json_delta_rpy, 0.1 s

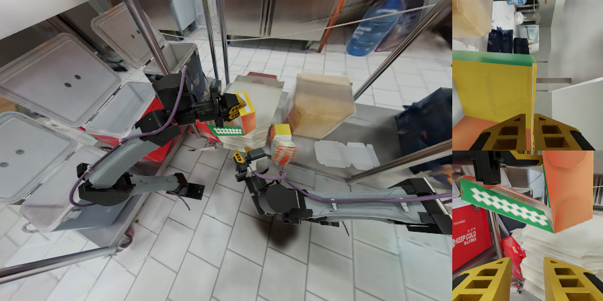R 110 27 342, 87 48 5, 48 -87 -5, 23. L 210 43 445, 41 -91 -9, 1 -10 100, 2. Camera -84 9 716, 45 17 -88, 18 -98 -10

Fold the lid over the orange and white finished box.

{"right": {"position": {"x": 4.4, "y": -13.8, "z": -1.6}, "rotation": {"roll": -1.4, "pitch": 1.6, "yaw": 0.0}, "grip": 0.45}, "left": {"position": {"x": 5.2, "y": 11.0, "z": -0.6}, "rotation": {"roll": 1.5, "pitch": -0.7, "yaw": 2.0}, "grip": 0.01}}
